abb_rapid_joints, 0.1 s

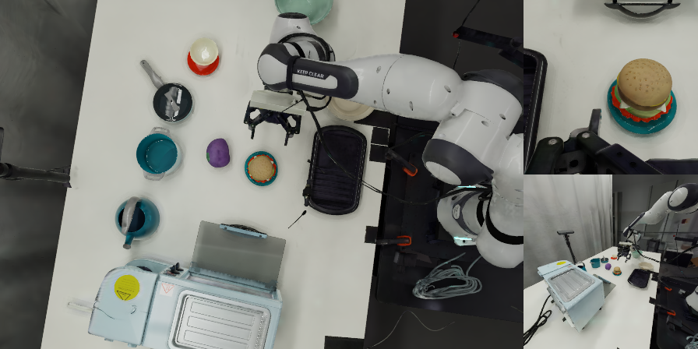R joints -33 36 5 -99 43 104 43, 574 -121 109, 4 77 -64, 100 -6 -2, 86. Camera 585 52 1378, 0 -6 -100, -99 -13 1
MoveAbsJ [-33.2,36.4,5.2,-99.4,42.6,104.5,42.6], vmax, fine, tool0;
g_MoveTo 86.0;

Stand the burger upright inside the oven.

MoveAbsJ [-32.6,37.3,6.6,-101.6,44.8,109.0,41.0], vmax, fine, tool0;
g_MoveTo 85.7;
